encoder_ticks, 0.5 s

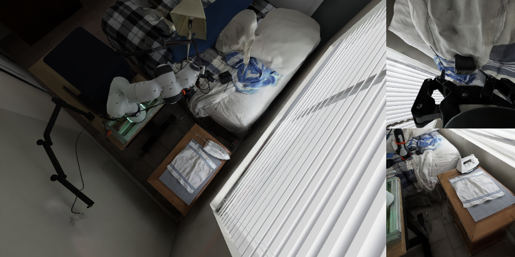R joints 36 64 41 -102 -143 121 105, 294 691 386, 67 55 -50, -74 55 -39, 87. Camera 616 -35 1624, -15 18 -97, 78 62 0
2452,2773,2514,889,423,3430,3242,87

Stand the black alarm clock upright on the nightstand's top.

2480,2830,2500,951,407,3453,3221,87
